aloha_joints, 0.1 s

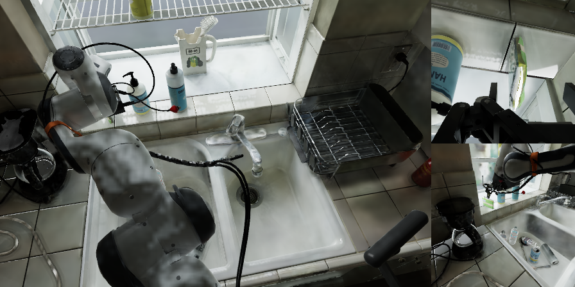R joints 29 40 -8 -60 0 128 9, 793 345 201, 46 14 -88, -27 96 1, 75. Camera 61 36 885, 59 -7 -80, -13 -99 -1
[0.509, 0.693, -0.131, -1.044, 0.000, 2.239, 0.152, 0.86]

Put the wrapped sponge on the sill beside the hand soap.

[0.555, 0.479, -0.154, -1.309, -0.044, 2.278, 0.176, 1.00]
